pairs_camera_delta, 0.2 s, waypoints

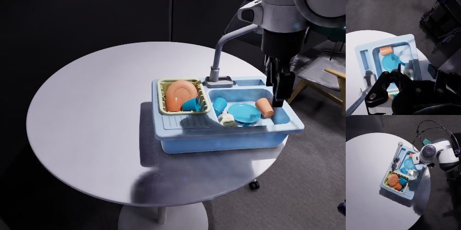R 236 -49 544, 17 72 67, -11 69 -71, 74. Camera 502, 3 -76 -65

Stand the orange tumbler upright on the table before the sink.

position x=+10 y=-14 z=+53 rotation rx=+2.0 ry=-2.7 rz=-6.9 grip=-1
